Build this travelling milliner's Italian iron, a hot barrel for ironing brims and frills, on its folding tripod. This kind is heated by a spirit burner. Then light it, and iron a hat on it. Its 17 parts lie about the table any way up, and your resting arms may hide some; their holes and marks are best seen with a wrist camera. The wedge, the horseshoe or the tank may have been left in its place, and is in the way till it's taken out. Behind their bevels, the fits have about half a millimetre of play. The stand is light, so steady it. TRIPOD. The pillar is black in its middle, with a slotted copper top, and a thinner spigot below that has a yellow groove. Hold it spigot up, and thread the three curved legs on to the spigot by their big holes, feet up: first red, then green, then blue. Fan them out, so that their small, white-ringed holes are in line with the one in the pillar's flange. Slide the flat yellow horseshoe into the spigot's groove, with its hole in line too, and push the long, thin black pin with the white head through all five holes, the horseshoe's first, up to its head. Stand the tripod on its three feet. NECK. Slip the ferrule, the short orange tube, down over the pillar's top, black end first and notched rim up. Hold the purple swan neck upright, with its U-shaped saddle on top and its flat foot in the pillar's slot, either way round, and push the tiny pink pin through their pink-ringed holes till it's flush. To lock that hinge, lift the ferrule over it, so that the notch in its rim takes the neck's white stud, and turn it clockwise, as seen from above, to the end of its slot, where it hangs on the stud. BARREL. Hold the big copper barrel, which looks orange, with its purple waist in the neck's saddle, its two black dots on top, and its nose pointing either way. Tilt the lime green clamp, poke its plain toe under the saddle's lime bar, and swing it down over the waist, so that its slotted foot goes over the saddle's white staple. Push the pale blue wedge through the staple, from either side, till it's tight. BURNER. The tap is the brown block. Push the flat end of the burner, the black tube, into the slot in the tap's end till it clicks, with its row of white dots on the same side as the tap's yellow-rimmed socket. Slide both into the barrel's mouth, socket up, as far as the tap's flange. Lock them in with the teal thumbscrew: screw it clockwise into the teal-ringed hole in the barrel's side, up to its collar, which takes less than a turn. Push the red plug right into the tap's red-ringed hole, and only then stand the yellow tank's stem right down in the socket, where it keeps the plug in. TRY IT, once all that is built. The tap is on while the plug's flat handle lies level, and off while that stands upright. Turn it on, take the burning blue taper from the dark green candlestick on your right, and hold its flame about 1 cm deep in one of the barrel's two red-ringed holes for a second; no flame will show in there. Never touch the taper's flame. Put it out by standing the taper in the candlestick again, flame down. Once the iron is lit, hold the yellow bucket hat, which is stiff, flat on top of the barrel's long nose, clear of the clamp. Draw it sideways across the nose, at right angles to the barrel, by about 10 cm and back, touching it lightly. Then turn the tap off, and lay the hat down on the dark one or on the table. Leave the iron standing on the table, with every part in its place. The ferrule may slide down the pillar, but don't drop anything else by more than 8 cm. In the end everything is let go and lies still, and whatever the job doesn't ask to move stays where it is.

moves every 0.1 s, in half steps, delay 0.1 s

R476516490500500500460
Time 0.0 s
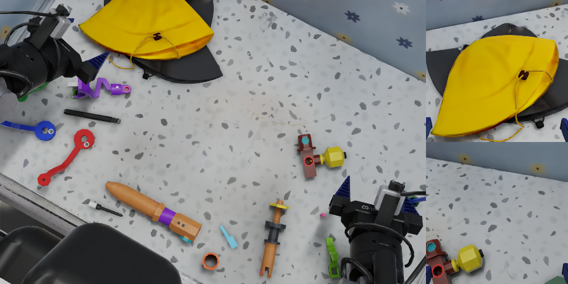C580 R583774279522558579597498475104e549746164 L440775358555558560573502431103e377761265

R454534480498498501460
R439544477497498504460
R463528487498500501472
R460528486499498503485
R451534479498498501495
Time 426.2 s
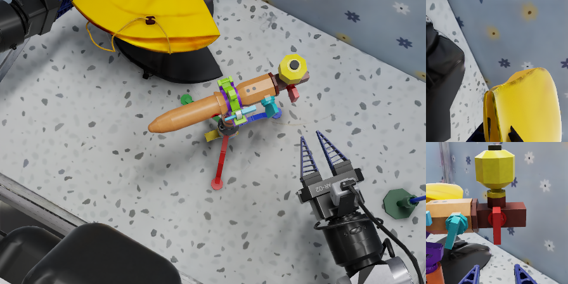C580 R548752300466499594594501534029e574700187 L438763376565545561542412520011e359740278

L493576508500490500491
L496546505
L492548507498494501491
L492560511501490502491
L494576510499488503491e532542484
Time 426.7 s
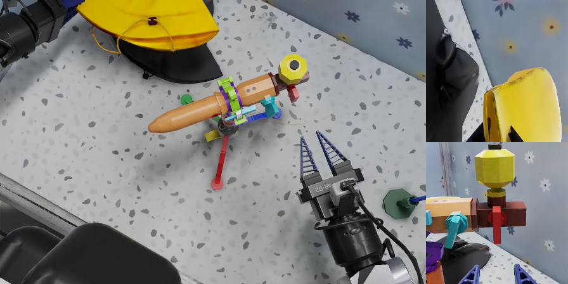C580 R548753300466500594594501534029e574700187 L436778378560545566541412522011e363746275

L499544507500494500491e525528491
L498540508502494499491
L493556513503490501491
L493576508498490501491
L498544508
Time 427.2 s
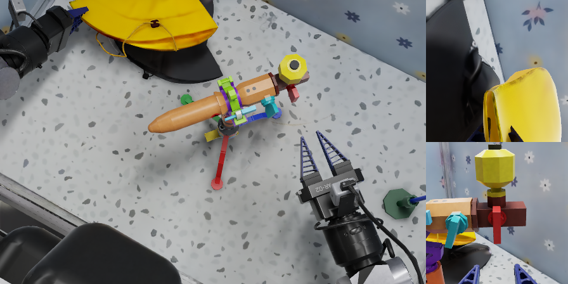C580 R548753300466500594594501534029e574700187 L434793380554545571539412525011e369754271

L498542508500494500491
L497556511503490501491
L495574507498490501491
L498546505
L498536505
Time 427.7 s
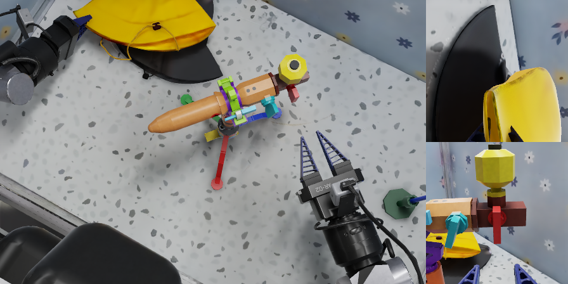C580 R548753300466500594594501534029e574700187 L433807382549545575538412529011e375758271

L501538506502498499491
L497540504e523510503
L501526502e519510501
L499518503
L500516504
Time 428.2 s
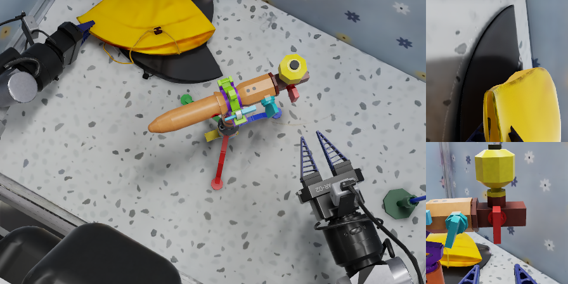C580 R548753300466500594594501534029e574700187 L433816383549545575537412529011e379760272

L502518503
L500512504
L499510503
L499510503
L502512503
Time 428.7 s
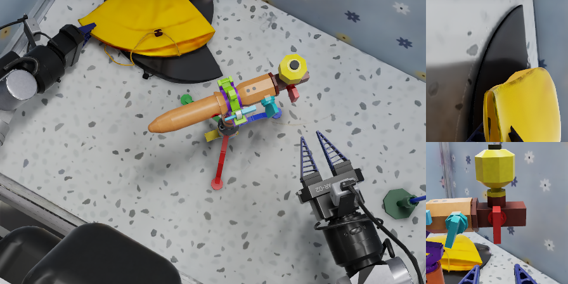C580 R548753300466500594594501534029e574700187 L433820383548545575537412529011e381761272

L502510503
L501504502
hold
hold
hold
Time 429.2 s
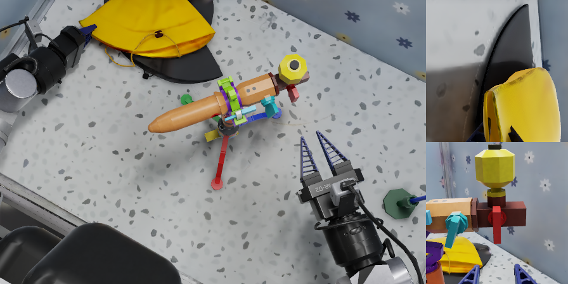C580 R548753300466500594594501534029e574700187 L433821383548545575537412529011e383762273

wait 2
L501498502501498502526
L501500502501498502526
L502502499501502502518
L499504498
hold
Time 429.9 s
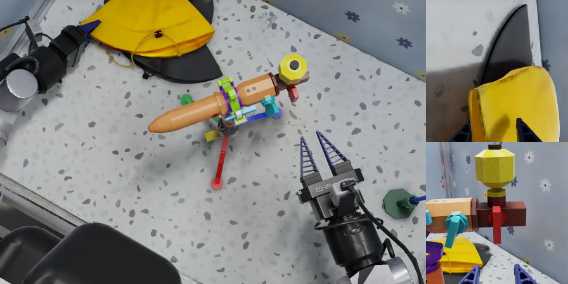C580 R548753300466500594594501534029e574700187 L433821383548545576537412528034e383762273

hold
hold
L502500499500500500526
L502500499500500500526
L500500500500500500514
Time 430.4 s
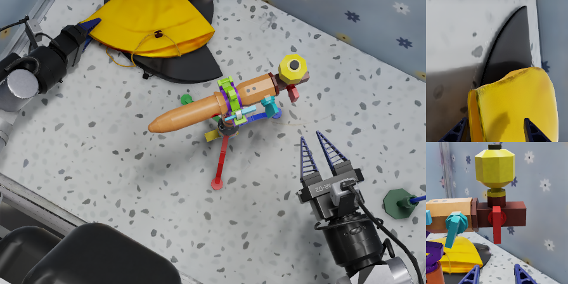C580 R548753300466500594594501534029e574700187 L433821383548544576537412528052e383762273

hold
hold
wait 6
L486500480
L474500462
L465502453
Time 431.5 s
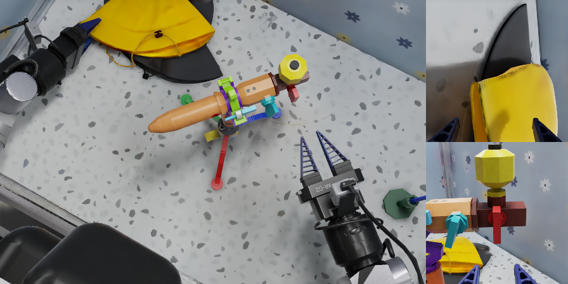C580 R548753300466500594594501534029e574700187 L432821381548544576537411529060e381762270

L467496457
L468476456
L467460454
L472442454
L473434453
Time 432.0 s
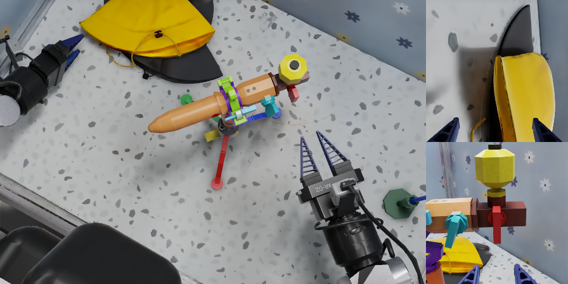C580 R548753300466500594594501534029e574700187 L422815368547545576536412530060e370759258

L484454475
L496484493
hold
hold
hold
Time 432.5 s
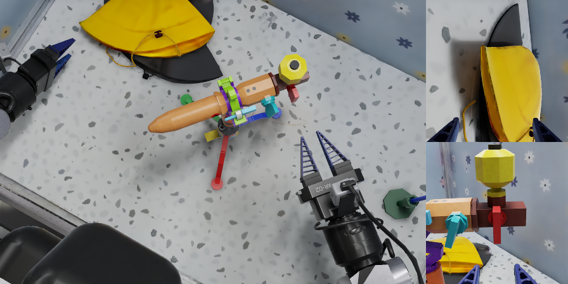C580 R548753300466500594594501534029e574700187 L420809364548544576537412529060e365756253

hold
hold
hold
hold
hold
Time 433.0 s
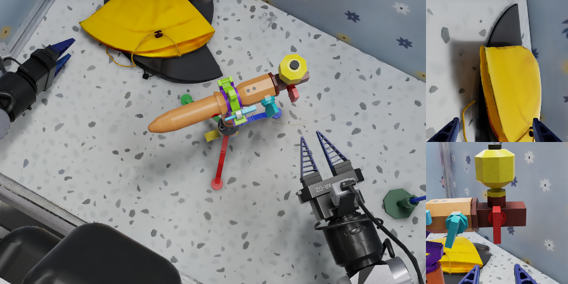C580 R548753300466500594594501534029e574700187 L420809365548544576537412529060e365756253

hold
hold
hold
hold
hold
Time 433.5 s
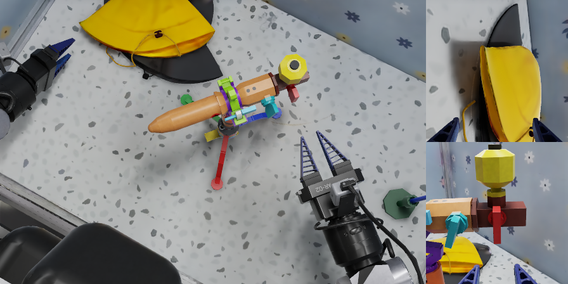C580 R548753300466500594594501534029e574700187 L420809365548544576537412529060e365756253

done
